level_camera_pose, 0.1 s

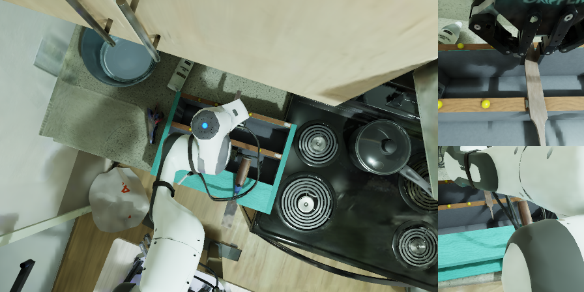R 35 1022 145, 21 96 18, 94 -15 -30, 22. Camera 1172, 0 100 5, 100 0 0
R509756286521596518594485470022

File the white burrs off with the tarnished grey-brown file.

R509757288520597516595485471000
